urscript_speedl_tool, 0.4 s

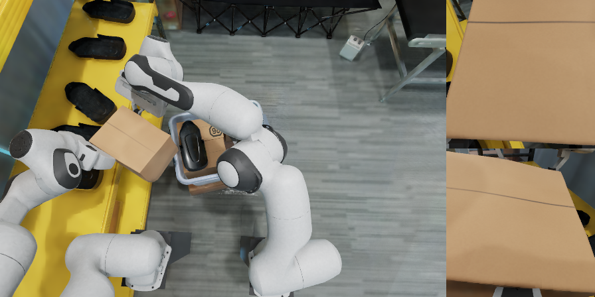R -324 817 437, -42 75 -51, -85 -13 51, 0. L -438 812 279, 17 95 27, 86 -1 -51, 70. Camera 1120, 0 94 33, 100 0 0

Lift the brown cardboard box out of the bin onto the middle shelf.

speedl(in_tool([0.101, 0.066, 0.084, -0.11, 0.07, -0.22]), a=5) # right
rq_move(255) # right
speedl(in_tool([-0.119, -0.048, -0.057, 0.03, -0.01, -0.10]), a=5) # left
rq_move(26) # left
